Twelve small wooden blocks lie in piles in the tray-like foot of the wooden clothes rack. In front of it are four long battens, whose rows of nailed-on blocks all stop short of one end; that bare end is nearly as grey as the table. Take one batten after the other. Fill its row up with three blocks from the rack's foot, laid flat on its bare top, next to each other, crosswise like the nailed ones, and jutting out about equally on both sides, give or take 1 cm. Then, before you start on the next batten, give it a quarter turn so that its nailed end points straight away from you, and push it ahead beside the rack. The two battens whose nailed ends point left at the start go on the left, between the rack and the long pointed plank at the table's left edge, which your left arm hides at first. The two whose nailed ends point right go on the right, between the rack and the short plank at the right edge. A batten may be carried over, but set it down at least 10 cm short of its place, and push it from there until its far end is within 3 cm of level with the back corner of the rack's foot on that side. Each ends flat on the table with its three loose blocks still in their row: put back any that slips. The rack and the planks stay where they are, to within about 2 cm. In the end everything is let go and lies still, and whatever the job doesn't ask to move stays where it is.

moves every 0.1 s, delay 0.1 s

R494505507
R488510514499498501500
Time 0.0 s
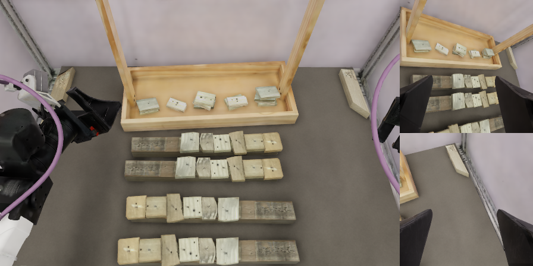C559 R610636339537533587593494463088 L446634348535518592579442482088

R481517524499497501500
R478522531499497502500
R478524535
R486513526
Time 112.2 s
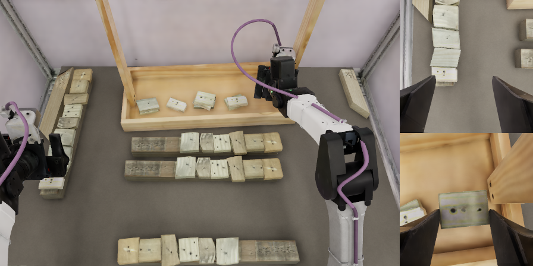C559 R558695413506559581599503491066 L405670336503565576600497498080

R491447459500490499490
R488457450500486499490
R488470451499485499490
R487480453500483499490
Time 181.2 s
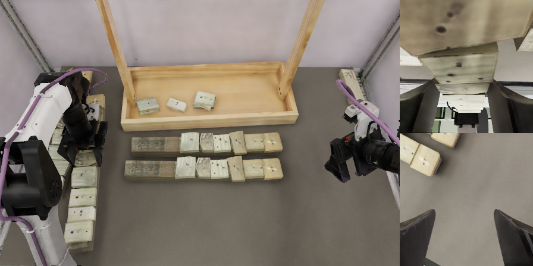C559 R584671336464572559586501551080 L420694344504598482600496502062

L495489513502508500490
L495488509502507500490
L496488507502507500490
L496487507502506500490
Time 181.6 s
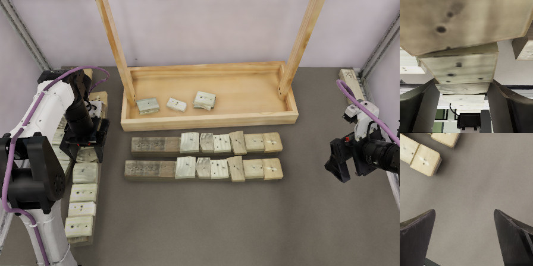C559 R584671336464572559586501551080 L420696347504598482600496500062

L496488509502506500490
L496488509502506500490
L496487506501506500490
L496485503501506500490
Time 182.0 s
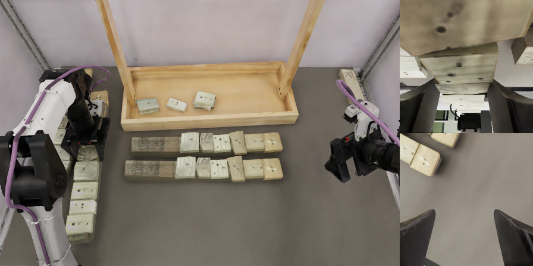C559 R584671336464572559586501551080 L420697349504598482600496500062

L496483502502506500490
L496482500502506500490
L496482500502506500490
L496482500502506500490
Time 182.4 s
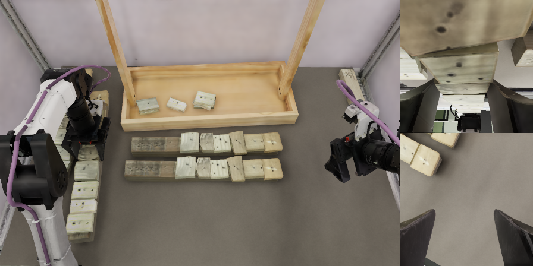C559 R584671336464572559586501551080 L420698350504598482600496500062

L496483500501505500490
L497485499501504500490
L498489498
L499494497
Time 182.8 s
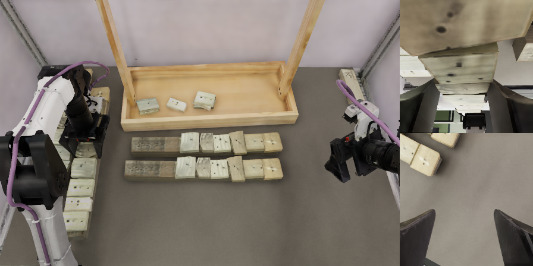C559 R584671336464572559586501551080 L419695351504598483600496495062

L500495498
L501496500
L501496501
L501496502
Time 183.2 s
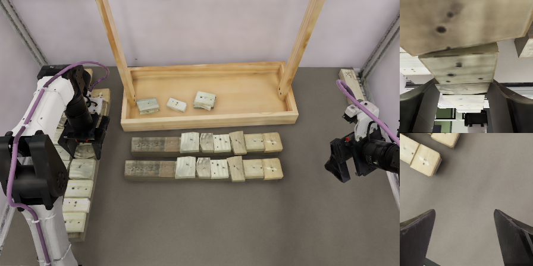C559 R584671336464572559586501551080 L419694350503598482600495494062

L501497502
L501498501
L500506506501501500490
L500514510501503500490
L500525511500504500490
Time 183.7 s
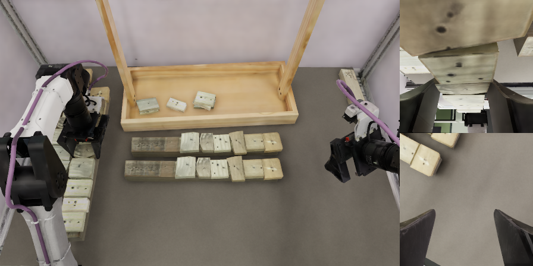C559 R584671336464572559586501551080 L419693350503598483600496494062

L499533513500505500490
L500534512499504500490
L501539508498503500490
L501542503496503500490
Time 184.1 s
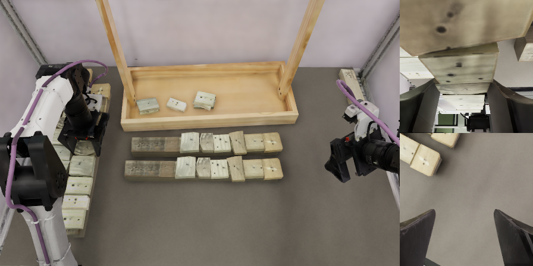C559 R584671336464572559586501551080 L419694353503599487600496492062

L502543500495502500490
L502541500495502500490
L501537501495502500490
L501536501495502500490
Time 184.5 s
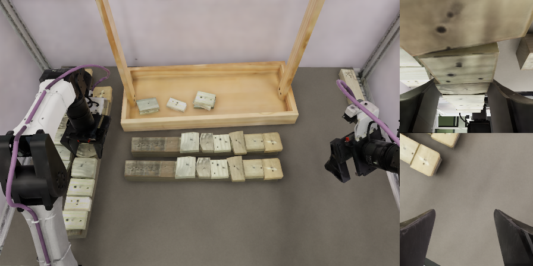C559 R584671336464572559586501551080 L418699353503599487600496492062

L502536500495502500490
L502537498495502500490
L502537497495502500490
L502534497494502500490
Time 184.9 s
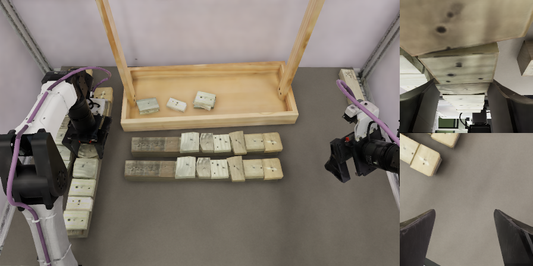C559 R584671336464572559586501551080 L418702353503599487600496491062

L502530498495502500490
L502528499495502500490
L501527499495502500490
L501527498495502500490
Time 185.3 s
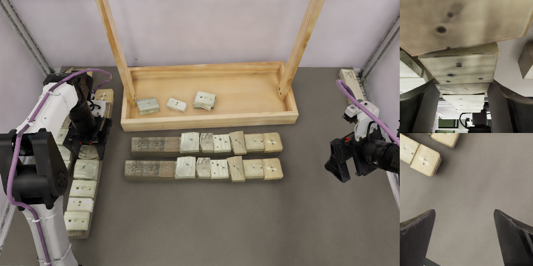C559 R584671336464572559586501551080 L418703354502599487600496491062

L502527498495502500490
L502525497495501499490
L501518497496501499490
L501507498
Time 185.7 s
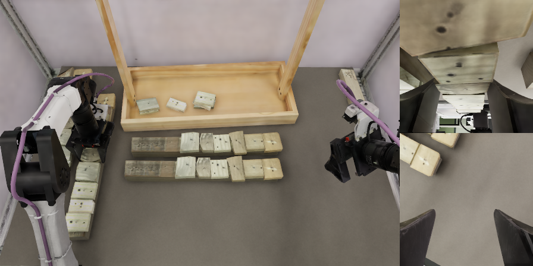C559 R584671336464572559586501551080 L418708353502599484600496491062

hold
hold
L501501499499500500515
L501501499499500500515
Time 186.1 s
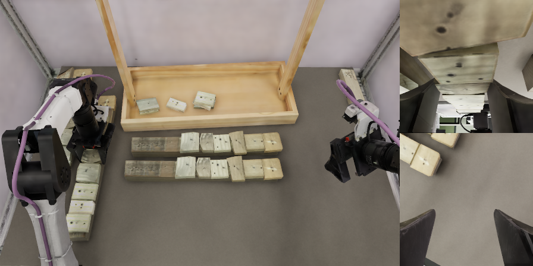C559 R584671336464572559586501551080 L418709353502599483599496491062

L501501499499500500514
hold
L501502501
L501502501
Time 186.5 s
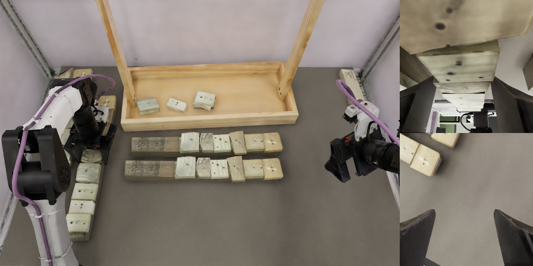C559 R584671336464572559586501551080 L418709353502598483599496491075

L501502501
L501492504504500500500
L501482506507500500500
L501473506507500500500
L501465505507500500500
L501448500507500500500
L501435496508500500500
L501439484511499499460
L501448473513498499460
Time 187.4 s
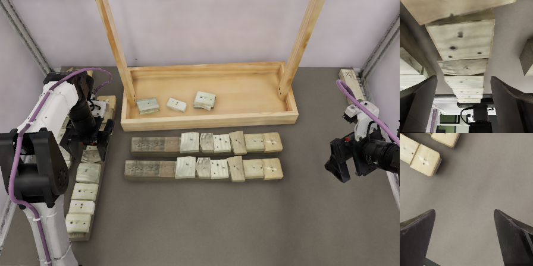C559 R584671336464572559586501551080 L418697352502599487600497491065

L502465463513497498460
L502480464514496498478
L502492470516496498483
L502499473518495498493
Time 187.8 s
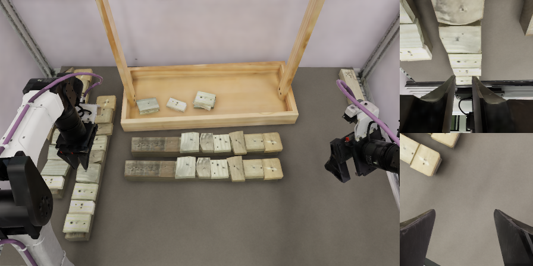C559 R584671336464572559586501551080 L419689338502600492600497491020

L501499474519494498500
L500498475521493498500
L500497476521492498500
L501499476521492498500
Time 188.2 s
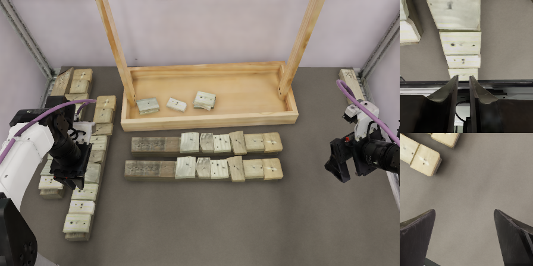C559 R584671336464572559586501551080 L419689324502600503600498492016

L501500476520492498500
L501501476519493497500
L501500476519493497500
L501500477518493498500
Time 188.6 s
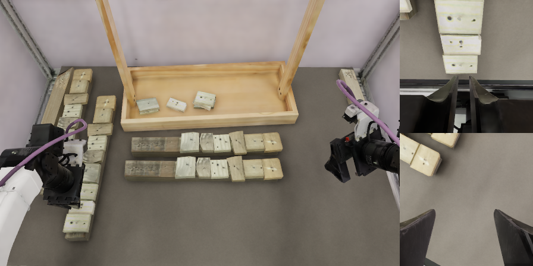C559 R584671336464572559586501551080 L419689310502598519600498496016

L502501476517494498500
L502502477516494498500
L502505477515493498500
L502507476514494498500
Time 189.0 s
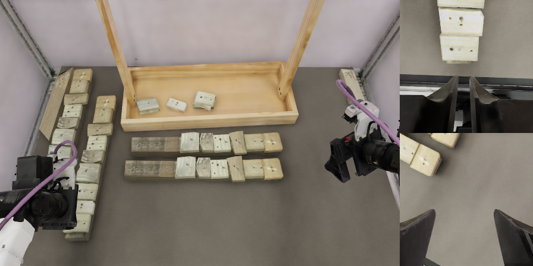C559 R584671336464572559586501551080 L419689301501595531600499499016

L503514476512494497500
L503520475510495497500
L503531481505496497500
L503536487502498497500
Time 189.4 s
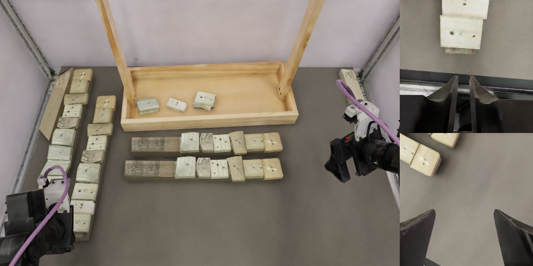C559 R584671336464572559586501551080 L419694291499590544600499505016

L503531495500499497500
L501525504502500498500
L500518512505500499500
L499518514506500499500
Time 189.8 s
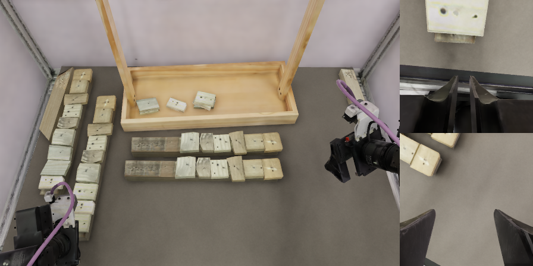C559 R584671336464572559586501551080 L419703286500593538600497506016

L500517514506500499500
L500513514506500499500
L499510515507499499500
L499509514507499499500
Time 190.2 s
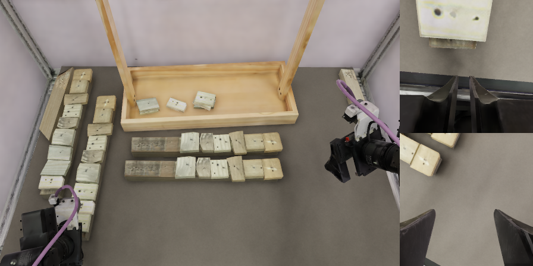C559 R584671336464572559586501551080 L419708286501593537600497506016

L500510513506500499500
L500510512506500499500
L500509513506500499500
L500506512506500499500
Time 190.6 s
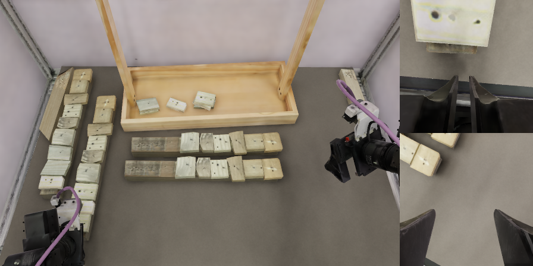C559 R584671336464572559586501551080 L419711286501593538600497506016

L500504512506500499500
L500502512506500499500
L500502511505500499500
L500501511505499499500
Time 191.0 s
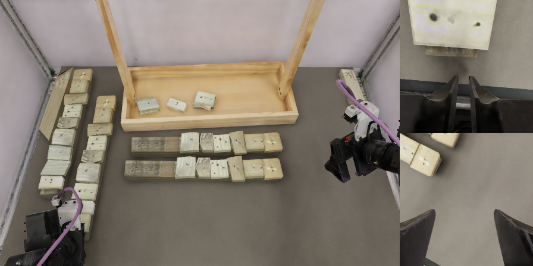C559 R584671336464572559586501551080 L419712287501592538600497506016

L500501511505499499500
L500501509504499499500
L500501507503499499500
L500500504
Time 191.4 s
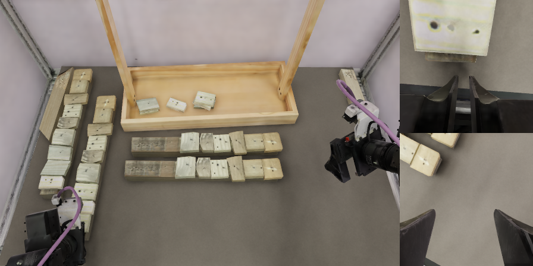C559 R584671336464572559586501551080 L419712288501591541600497505016

L500500502
hold
hold
hold
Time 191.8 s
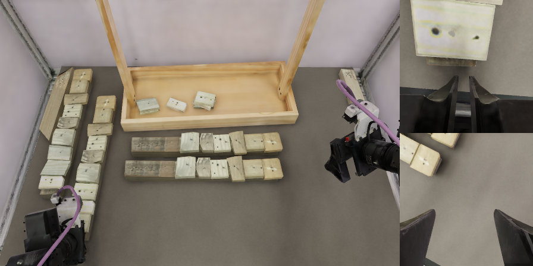C559 R584671336464572559586501551080 L419712290501590543600496505016

hold
L500493499
L500485499
L500468499
L500450500
L499439507502500501500
L500439510503501500500
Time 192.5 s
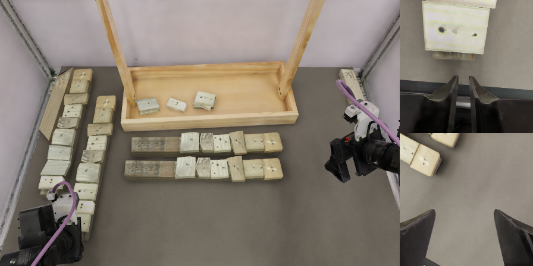C559 R584671336464572559586501551080 L419704291501590544600496505016

L502455518504502500540
L502467526506502500540
L503475534509503500540
L502478543513503501532
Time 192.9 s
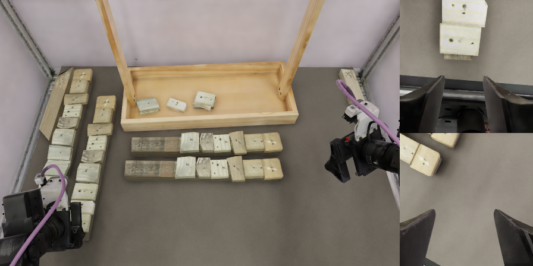C559 R584671336464572559586501551080 L419692296502589546600496504059

L500478548517503501527
L500479548518502501514
L500480543517502501500
L501481538515502501500
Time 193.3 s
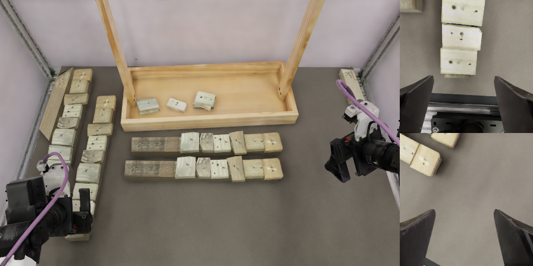C559 R584671336464572559586501551080 L419690306502584554600496502085

L502483529512502501500
L502484525511502501500
L502485522510502500500
L502486521509502500500
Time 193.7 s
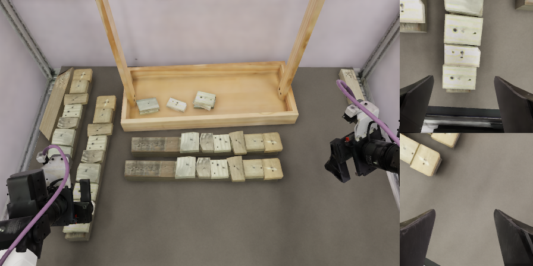C559 R584671336464572559586501551080 L418689311502581559600497501085

L503487520508502500500
L503488519508502500500
L502487519508502501500
L503487518508502501500
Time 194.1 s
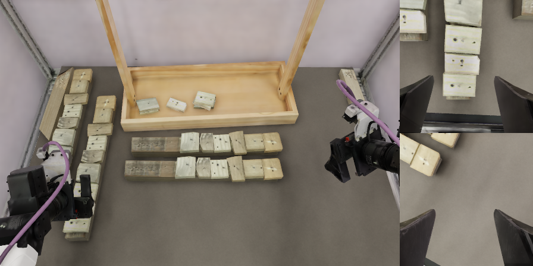C559 R584671336464572559586501551080 L418688315503579562600496500085

L503488515507502501500
L503488512506502500500
L503489509506501500500
L503489508505501500500
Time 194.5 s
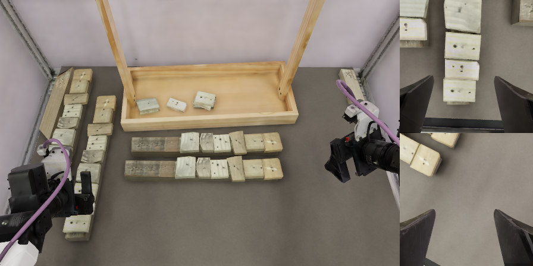C559 R584671336464572559586501551080 L418688317503578563600496499085

L502490508505501500500
L502490507504501500500
L502491506504501500500
L502491505503501500500
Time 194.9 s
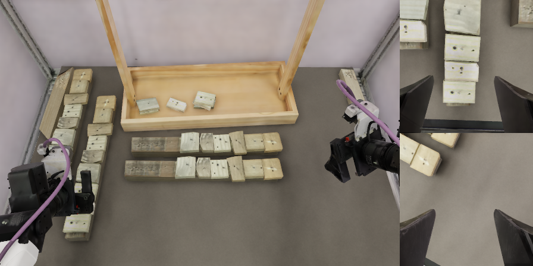C559 R584671336464572559586501551080 L419688317504577564600496499085

L502492504503500500500
L501492504
L500494503
L499496502
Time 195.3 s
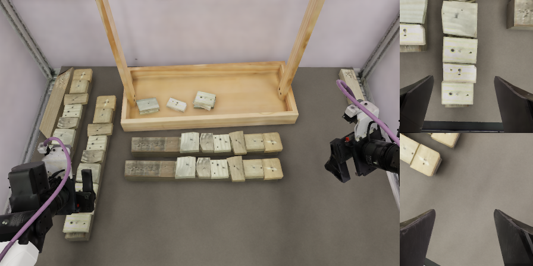C559 R584671336464572559586501551080 L419686318504576565600496498085

L498499500
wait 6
L499495499503500501500
L500488499506500502500
L499493493504501502500
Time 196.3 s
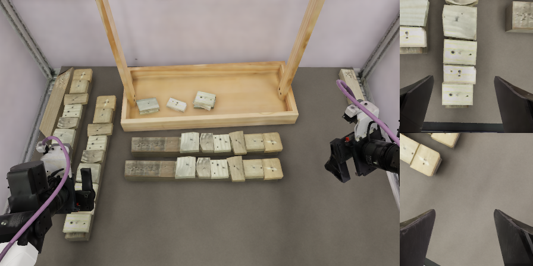C559 R584671336464572559586501551080 L419684319504573568600496498085

L497503486
L495518477496501501500
L495528470492501501500
L496536466489502500500
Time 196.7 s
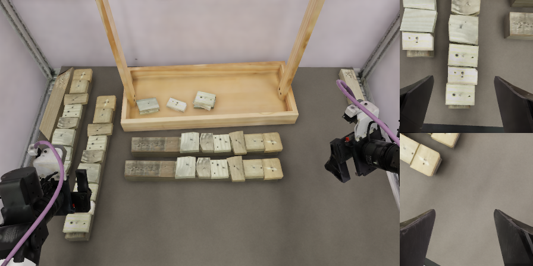C559 R584671336464572559586501551080 L417681316501568573600499500085

L500535468488504499500
L501532473488504499500
L503531477488504498500
L505530479488504498500
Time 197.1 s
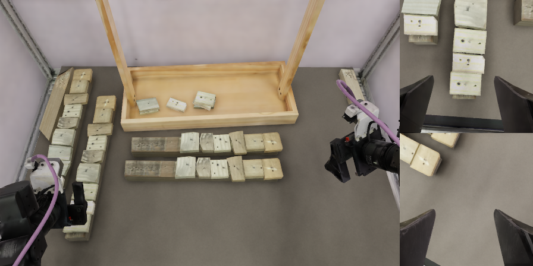C559 R584671336464572559586501551080 L416685311500571571600500500085

L504528481489504498500
L504526482490503498500
L503525482490503497500
L504525482490503497500
